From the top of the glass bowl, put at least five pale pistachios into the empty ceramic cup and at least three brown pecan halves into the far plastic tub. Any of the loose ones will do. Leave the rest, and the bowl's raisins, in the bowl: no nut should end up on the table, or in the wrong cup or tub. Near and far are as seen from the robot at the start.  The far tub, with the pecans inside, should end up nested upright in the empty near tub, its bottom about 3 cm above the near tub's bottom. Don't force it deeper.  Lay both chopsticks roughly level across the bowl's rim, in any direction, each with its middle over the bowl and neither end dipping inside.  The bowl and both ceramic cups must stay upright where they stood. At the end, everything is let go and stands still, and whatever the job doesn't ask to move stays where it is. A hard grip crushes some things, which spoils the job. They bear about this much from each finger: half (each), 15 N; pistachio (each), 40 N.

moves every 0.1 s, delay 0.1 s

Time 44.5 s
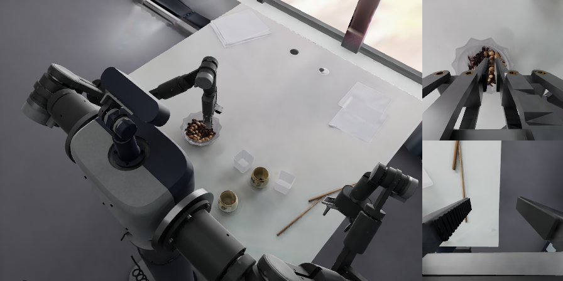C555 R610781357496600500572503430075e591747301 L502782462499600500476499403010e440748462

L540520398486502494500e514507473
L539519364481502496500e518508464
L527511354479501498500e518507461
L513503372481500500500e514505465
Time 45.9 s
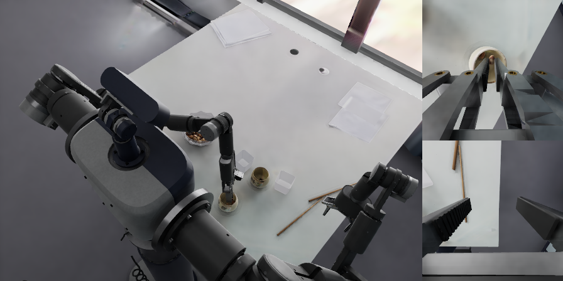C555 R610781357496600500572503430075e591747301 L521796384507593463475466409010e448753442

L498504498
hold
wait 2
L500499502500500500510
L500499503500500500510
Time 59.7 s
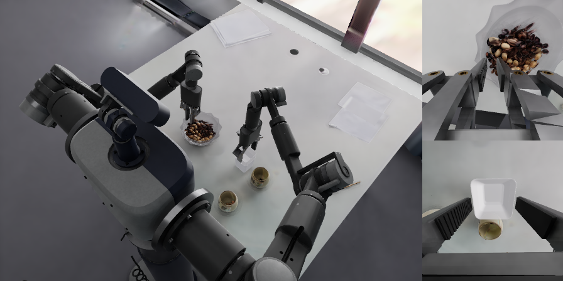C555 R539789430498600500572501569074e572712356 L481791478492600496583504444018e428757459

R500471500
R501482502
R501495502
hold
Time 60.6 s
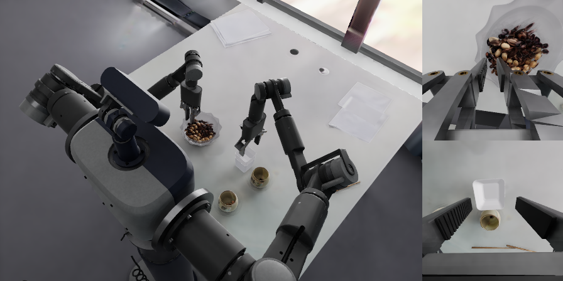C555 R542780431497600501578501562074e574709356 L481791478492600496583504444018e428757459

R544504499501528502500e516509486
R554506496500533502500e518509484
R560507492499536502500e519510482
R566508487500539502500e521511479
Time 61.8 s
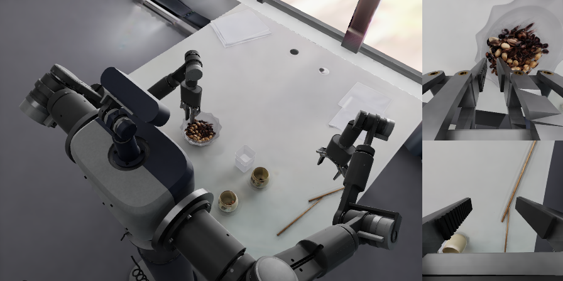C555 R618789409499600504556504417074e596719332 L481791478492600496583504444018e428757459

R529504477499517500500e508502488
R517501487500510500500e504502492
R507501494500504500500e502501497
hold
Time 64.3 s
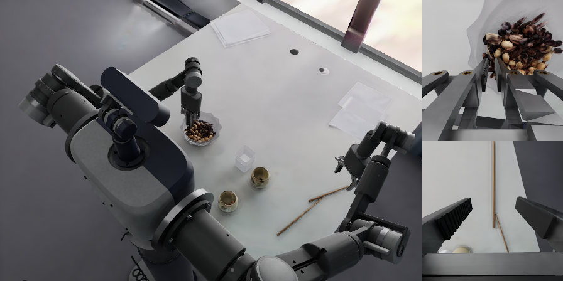C555 R629790401500600503536502407074e599720327 L481798477492600496582504443012e424759459

L499502500
hold
L500501500
L500502500
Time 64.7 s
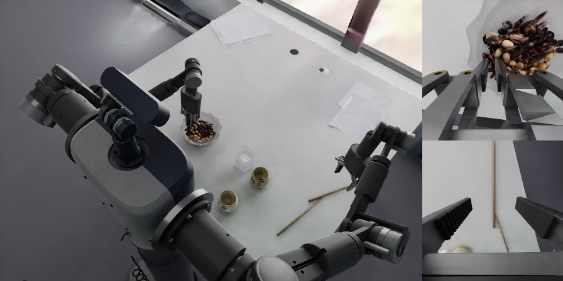C555 R629790401500600503536502407074e599720327 L480799477492600496582504443012e423759459

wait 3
L500499500
L500498500
L500498500
hold
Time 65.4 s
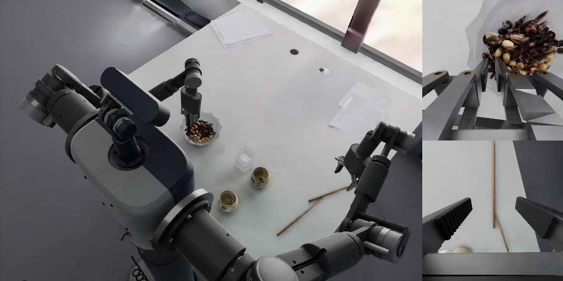C555 R629790401500600503536502407074e599720327 L480799477492600496582504443012e423759459

hold
hold
L500499500500500500493
L500499500500500500493
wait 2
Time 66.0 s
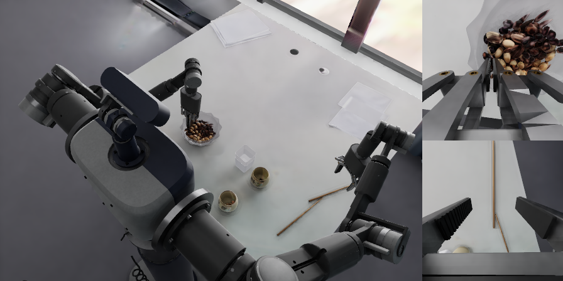C555 R629790401500600503536502407074e599720327 L480799477492600496582504443004e424759459

L500495500
L501490500
L503479501
L503469502
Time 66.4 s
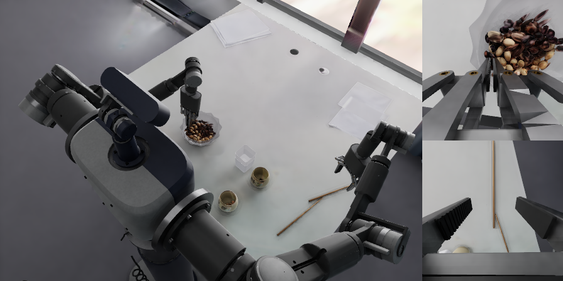C555 R629790401500600503536502407074e599720327 L480795476490599496581506442004e426758459

L508474499
L511482495
L507491496
L503497499
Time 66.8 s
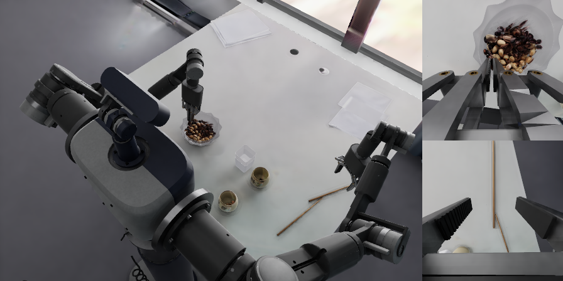C555 R629790401500600503536502407074e599720327 L483787476492600496582505442004e431755460

hold
hold
L503500498500502500500e501500500
L511499495499507499500e505497500
L522497490499514498500e511494500
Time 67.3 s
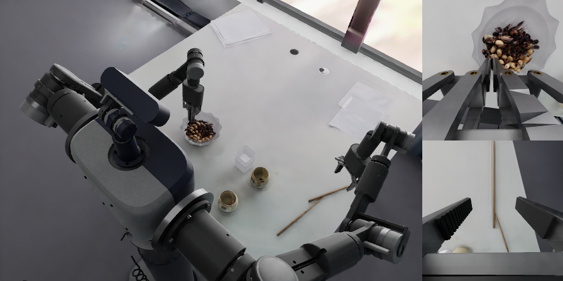C555 R629790401500600503536502407074e599720327 L484787475492600496580504441004e433754460

L532495484499521497500e517490500
L539493479498527496500e521486500
L544492474498531496500e524483500
L547491470499534496500e527480500
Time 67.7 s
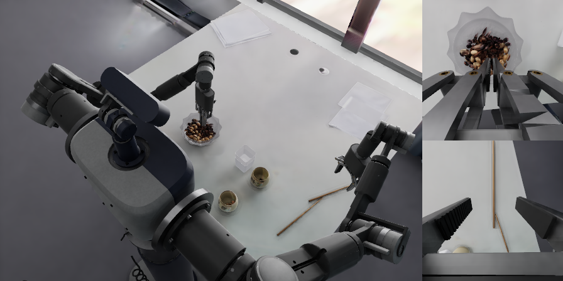C555 R629790401500600503536502407074e599720327 L498785467495600495554498416004e440749460

L547490467500536496500e529477499
L546489465500536496500e529475498
L543489464500536497500e529474497
L539489465501536497500e528473495
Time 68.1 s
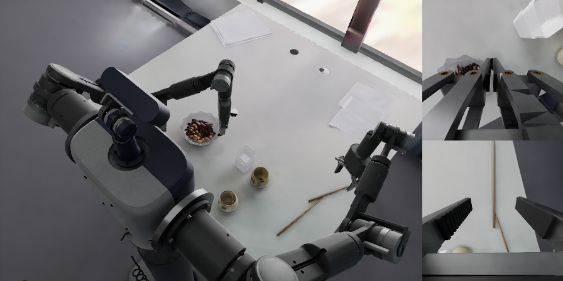C555 R629790401500600503536502407074e599720327 L518781452498600495501495400004e451740459

L535490466502534497500e526473495
L531492469502531498500e524474494
L525493473502528499500e521476494
L520494477502524499500e517478494
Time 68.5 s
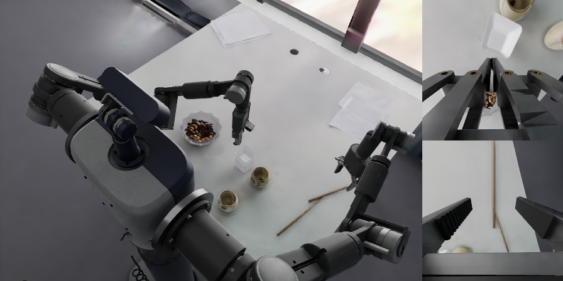C555 R629790401500600503536502407074e599720327 L533778436500600497447497415004e462729457

L516495482502519499500e514482495
L512496488502514499500e510487496
L507498494501508500500e506492497
L502499497e502497499
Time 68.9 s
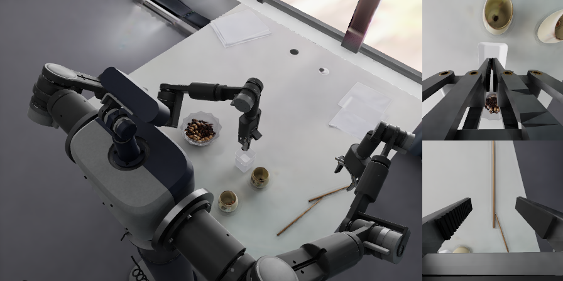C555 R629790401500600503536502407074e599720327 L538777431500600499431500428004e466723455

hold
hold
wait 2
L501514500e497507500
L500540501e491518498
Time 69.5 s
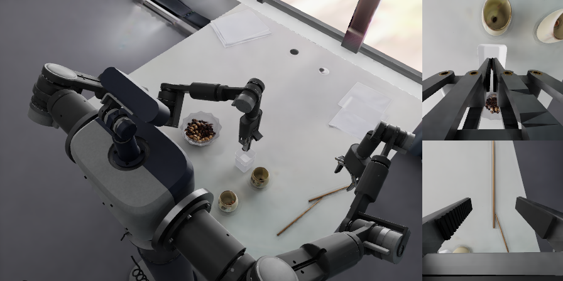C555 R629790401500600503536502407074e599720327 L539777430500600499429500429004e467723455

L497545501e489521498
L496525501e494511499
L498506500
hold
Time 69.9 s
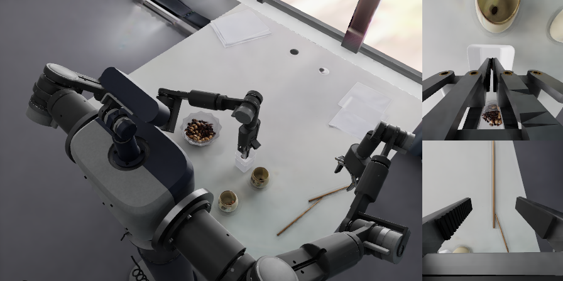C555 R629790401500600503536502407074e599720327 L538790430500600499430499429004e464728454

hold
hold
L500499501501499500518
L500498501501499500518
L500493500500500500514
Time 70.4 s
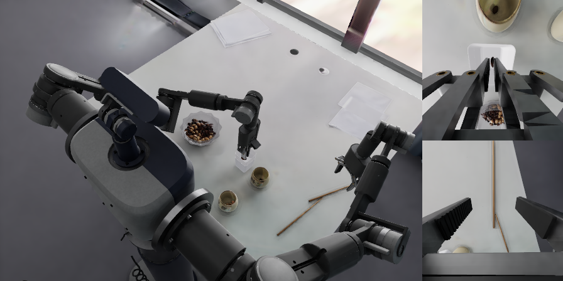C555 R629790401500600503536502407074e599720327 L538790431500600499430499429012e464728454

L500489500
L501483501
L501479501
L501475500
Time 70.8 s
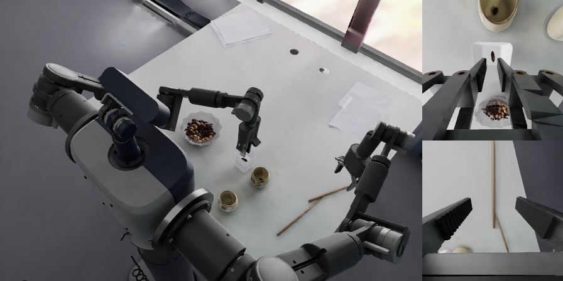C555 R629790401500600503536502407074e599720327 L538785431499600500429500429020e465726454

L501471500
L502482500
L502495500
hold
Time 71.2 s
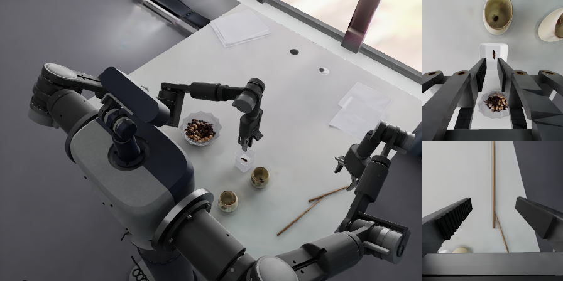C555 R629790401500600503536502407074e599720327 L538776431500600501429501429020e467722455

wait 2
L498500504500501500500e498502502
L493503513499502500500e493508505
L486506526498504501500e486517508
L477511539497506501500e479524510
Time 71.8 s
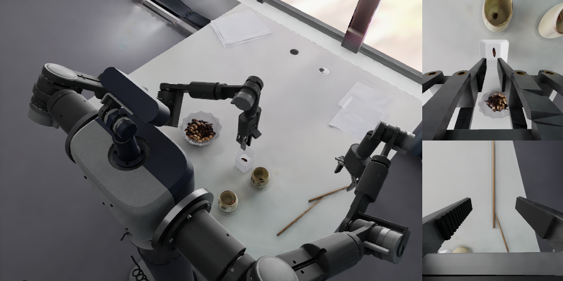C555 R629790401500600503536502407074e599720327 L536776435500600499427499432020e465724456

L469514548497505501500e473529512
L459518555497505502500e468531512
L451520558498505503500e465531511
L444521559498504504500e463530510
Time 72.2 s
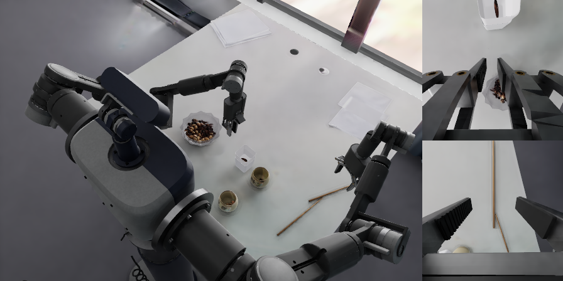C555 R629790401500600503536502407074e599720327 L522782456497600496420495440020e454736461

L439520555498503504500e462528508
L439518548499502504500e464525506
L445515539499501503500e469520504
L456511528499500503500e476515502
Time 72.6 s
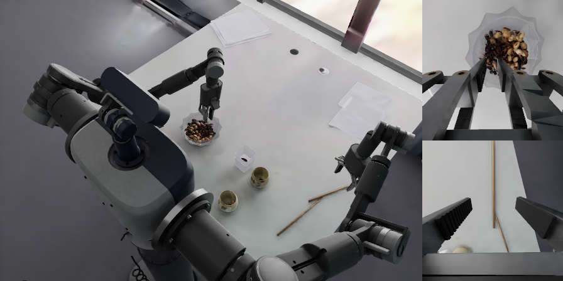C555 R629790401500600503536502407074e599720327 L497789478491599494417489446020e440746464

L473507516e486508501
L490503506e494503501
L497500501
hold
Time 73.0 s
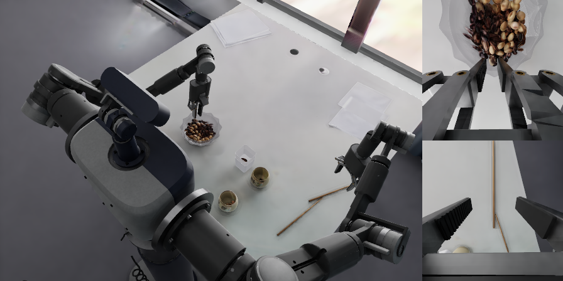C555 R629790401500600503536502407074e599720327 L488791484489599494417487446020e434750465

hold
hold
L499507500e496502500
L498520499e489507500
L496522499e488508499
